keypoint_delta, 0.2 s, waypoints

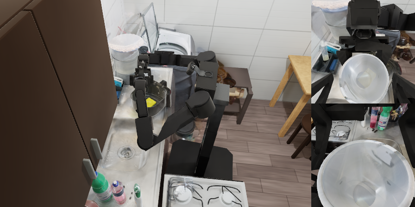R -85 1016 1154, -2 51 -86, -100 -1 2, 62. L -86 964 1136, 0 47 88, 100 1 -1, 99. Base. Camera 1470, 0 73 69, 100 0 0

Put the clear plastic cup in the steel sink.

R500500500459499501541500500 L500503505504501500495500501 B500500500
